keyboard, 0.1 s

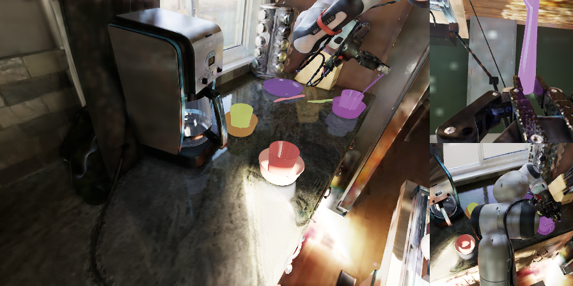R 590 247 755, 80 33 -49, 51 4 86, 21. Camera 442, 1 61 79, 100 -2 0

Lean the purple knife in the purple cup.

> a1 f4 w1 x20
